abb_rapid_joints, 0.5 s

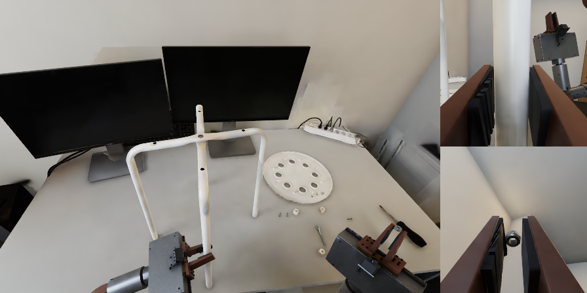R joints -118 82 79 -106 14 -92 -80, 330 -323 389, 25 -8 97, -82 -55 16, 10. L joints -65 -90 128 -103 60 -35 -51, 364 22 221, 25 -93 28, -97 -25 6, 19. Torso joints 567. Base. Head 0 42. Camera 152 -2 761, 75 -1 -67, 0 -100 1
T_ROB_R: MoveAbsJ [-117.9,82.0,79.1,-106.4,13.8,-92.1,-80.3], vmax, fine, tool0;
T_ROB_R: g_MoveTo 10.3;
T_ROB_L: MoveAbsJ [-64.6,-89.6,128.3,-103.4,59.6,-35.0,-50.8], vmax, fine, tool0;
T_ROB_L: g_MoveTo 19.2;
Set_torso [566.7];
Set_base [0.0,0.0,0.0];
Set_head [0.0,42.0];

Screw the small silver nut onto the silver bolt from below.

T_ROB_R: g_MoveTo 7.4;
T_ROB_L: MoveAbsJ [-67.0,-89.5,127.2,-101.9,58.5,-35.5,-51.7], vmax, fine, tool0;
T_ROB_L: g_MoveTo 0.0;
Set_head [0.0,41.8];
